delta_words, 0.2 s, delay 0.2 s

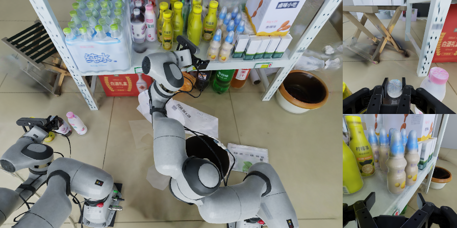R 168 711 773, 74 38 56, 61 0 -79, 86. L -618 962 560, 4 44 90, 100 -1 -4, 32. Camera 1138, 2 85 52, 100 -2 0

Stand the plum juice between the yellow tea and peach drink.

R right 0 open 1 L down 2 near 2 tipnear 1 close 32
